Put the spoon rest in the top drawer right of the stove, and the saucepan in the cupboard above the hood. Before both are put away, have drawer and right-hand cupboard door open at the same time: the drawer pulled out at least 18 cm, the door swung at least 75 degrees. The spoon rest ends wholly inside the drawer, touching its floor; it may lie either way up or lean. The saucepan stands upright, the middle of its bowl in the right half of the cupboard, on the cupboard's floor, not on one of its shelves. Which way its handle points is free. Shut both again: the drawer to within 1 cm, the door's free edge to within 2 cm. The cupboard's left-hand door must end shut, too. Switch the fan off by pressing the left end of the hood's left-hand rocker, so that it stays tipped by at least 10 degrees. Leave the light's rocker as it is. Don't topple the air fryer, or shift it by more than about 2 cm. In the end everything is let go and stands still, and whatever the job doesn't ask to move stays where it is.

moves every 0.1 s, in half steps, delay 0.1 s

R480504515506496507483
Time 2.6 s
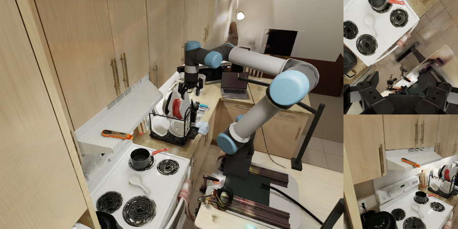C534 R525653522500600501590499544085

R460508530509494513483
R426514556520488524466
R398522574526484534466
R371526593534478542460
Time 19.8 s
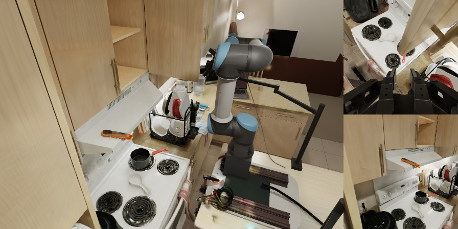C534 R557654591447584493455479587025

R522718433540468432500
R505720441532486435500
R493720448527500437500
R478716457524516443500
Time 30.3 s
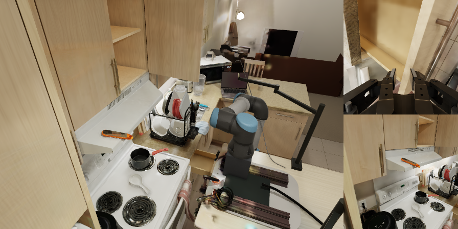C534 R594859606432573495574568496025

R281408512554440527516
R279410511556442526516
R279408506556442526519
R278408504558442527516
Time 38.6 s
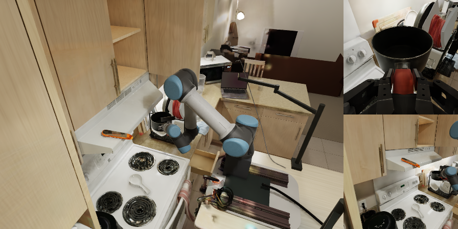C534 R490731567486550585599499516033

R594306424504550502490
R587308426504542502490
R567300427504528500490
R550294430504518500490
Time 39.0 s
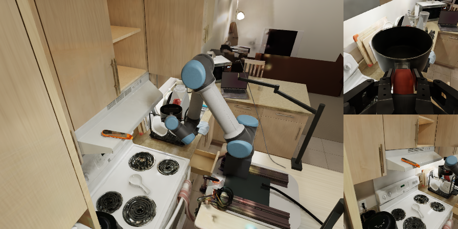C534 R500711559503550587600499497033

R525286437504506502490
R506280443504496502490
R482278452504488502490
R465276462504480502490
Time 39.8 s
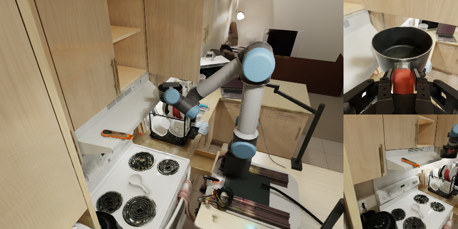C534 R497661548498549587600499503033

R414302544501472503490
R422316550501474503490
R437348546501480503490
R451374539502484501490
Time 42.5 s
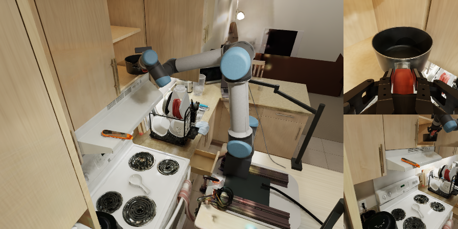C534 R450624574473547584595500531033

R311526614501476498490
R328528606500478500490
R358534593500484500490
R385538582500488500490
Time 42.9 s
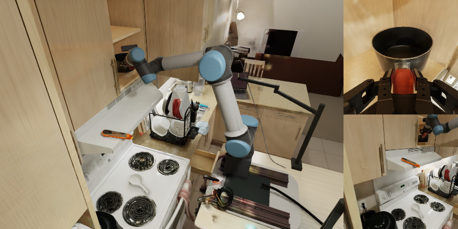C534 R427626588464547581592500540033

R409540568498494499490
R426540561
R447538544
R464536530
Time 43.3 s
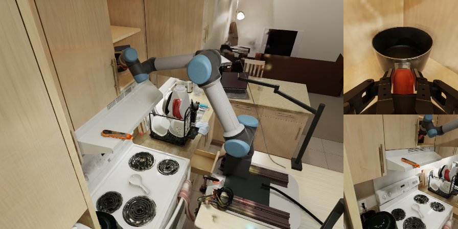C534 R414630597461547580590501543033

R478530519
R487524509
R493518506501498498520
R495512502501498498520
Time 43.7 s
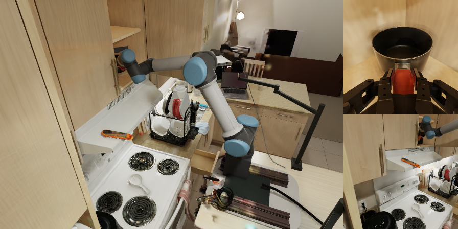C534 R412632599461547579590501543033

R497510503501498498520
R497508501500500500520
R499508502500500500519
R500506500
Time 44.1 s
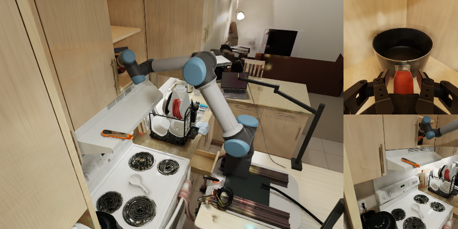C534 R412633599461547579590500544051

R500506500
R501504498
R501504498
hold
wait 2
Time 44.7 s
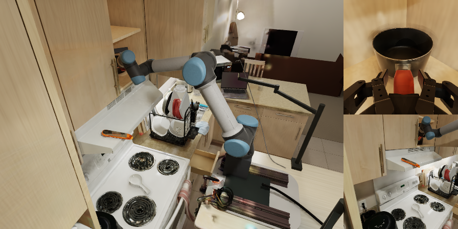C534 R411633600461547579590500544053

hold
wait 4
R509486480
R518474462
R546452438497494497500
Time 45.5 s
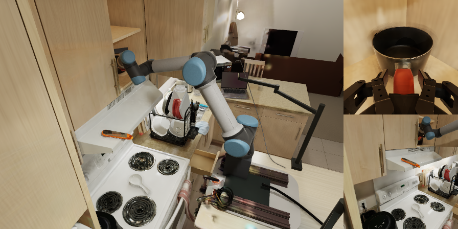C534 R412634599461547579590500544053

R572432421494490495500
R612418419489480486500
R646410422484474477500
R672410432478466470500
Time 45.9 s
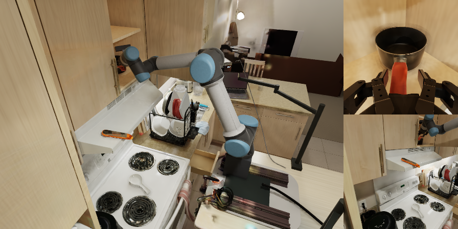C534 R421626590459551576587498549053

R691412443476464465500
R701416450475460464500
R709420453475460464500
R712424455475460469492
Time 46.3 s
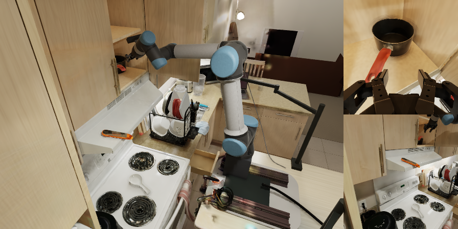C534 R444616583457565563578491562053

R714426455476460471492
R715428454477462474487
R713430453480462477487
R714432451481466480488
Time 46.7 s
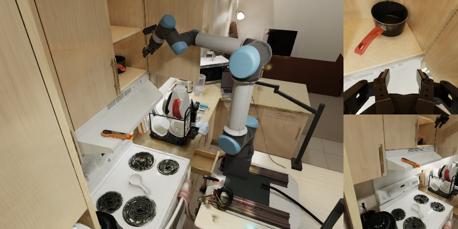C534 R467608579457575551567489573046

R714434451484466482491
R714436451485470484489
R714438451489470486491
R713440453492474488488
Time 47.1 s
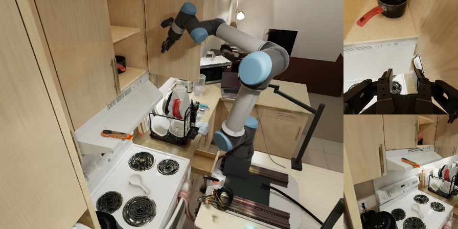C534 R493600574457582539555489583037

R713442453494476489489
R714446466498478490486
R712448479500478491488
R703456508501478494484
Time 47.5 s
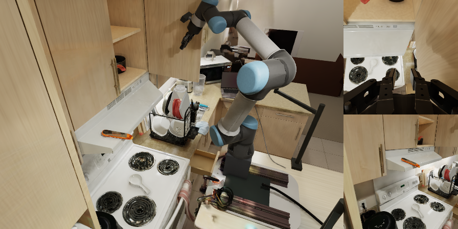C534 R519594569459585531545489589026

R694460532501478498486
R670470571498474508483
R651476602498470519485
R607482631498460539486
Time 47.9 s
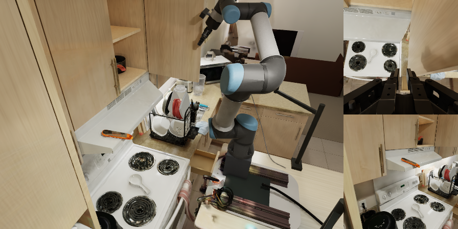C534 R545590574456586525534490593011

R569486651497452554489
R515488635499448565493
R475488612499448570500
R453488578500456562500
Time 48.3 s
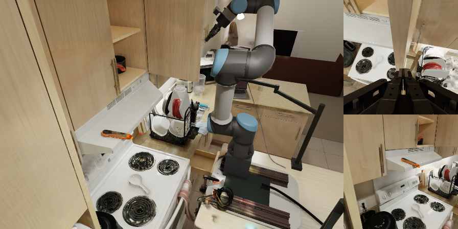C534 R551589590434575511515499599001

R444488551500464553500
R455490530501476536500
R470492517501484522499
R482492510501492512499
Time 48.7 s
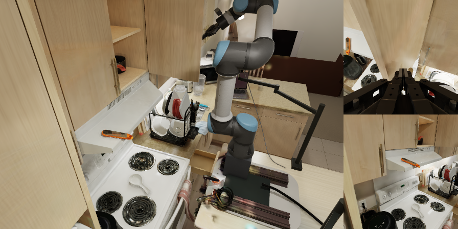C534 R545588596420560501501501600001

R490494507501496507499
R496494505
R498496504
R499496502
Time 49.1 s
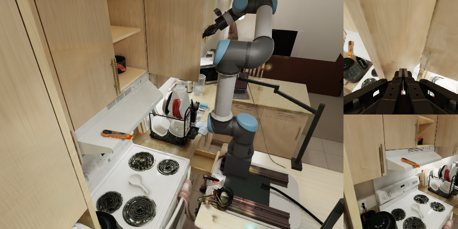C534 R544588596418558499500501600001

hold
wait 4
R487502494
R475504488
R467504480
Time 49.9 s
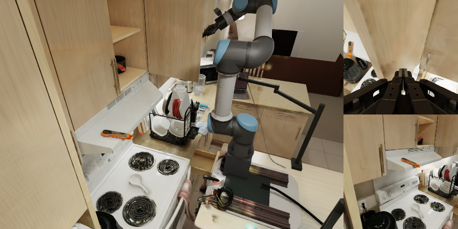C534 R544588596418557499499500600001

R465502475
R459502464500502500499
R455502455500504500499
R444502439500506500499
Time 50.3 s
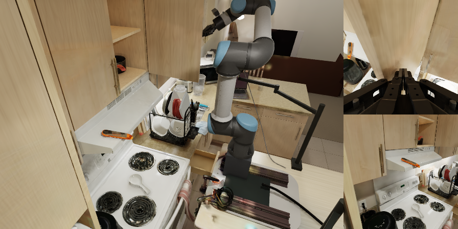C534 R540588594418557500500500600001

R438502425500508500499
R427502405500510500499
R417502389500512500499
R404502379500514500499
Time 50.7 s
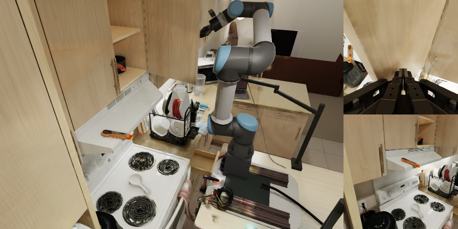C534 R533588586418557503503500600001

R394502372500514500499
R385502372500514500499
R377502375500514500499
R370500381500514500499
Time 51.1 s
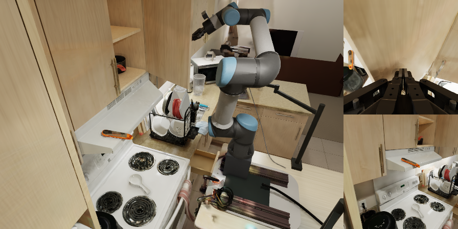C534 R520588572419558508509500600001

R363500386500516500499
R354500396499516502499
R345500402501516503499
R334500411501518503499
